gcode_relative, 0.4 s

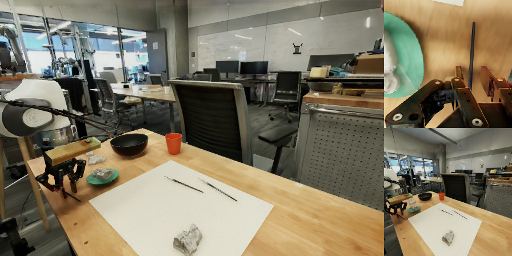R 352 173 15, 0 0 -100, -98 -19 0, 25. Camera 240 -468 387, 70 64 -31, 67 -74 -2

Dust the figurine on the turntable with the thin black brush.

G91 G1 X-0.1 Y0.9 Z0.1 A0.0 B0.0 C0.0 S24.4
